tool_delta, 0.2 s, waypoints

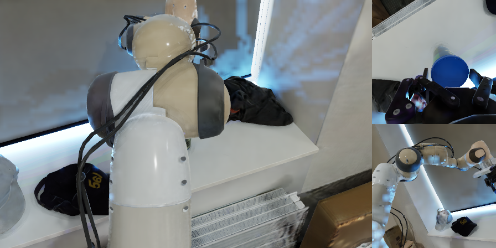R -13 703 909, 0 100 -1, -99 0 11, 88. Camera 907, 0 66 75, 100 0 0

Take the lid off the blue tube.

R500501498500499500472
